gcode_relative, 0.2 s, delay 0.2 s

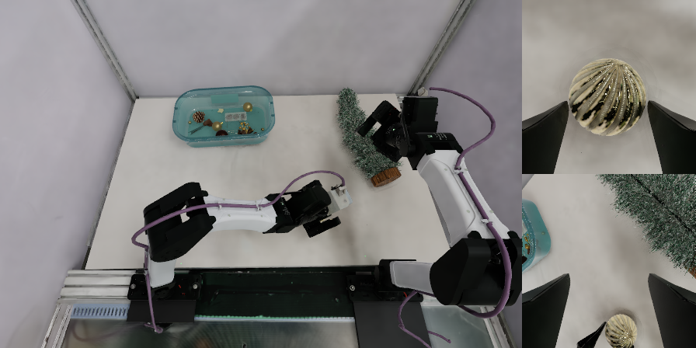R 366 -278 217, 75 5 -66, -37 -79 -48, 84. L 216 -129 56, 45 -57 -68, -88 -41 -24, 83. Camera -125 11 855, 51 3 -86, 1 -100 -3

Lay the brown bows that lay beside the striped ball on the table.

T2 G91 G1 X21.4 Y8.5 Z6.4 A-0.9 B2.4 C4.4 S84.4
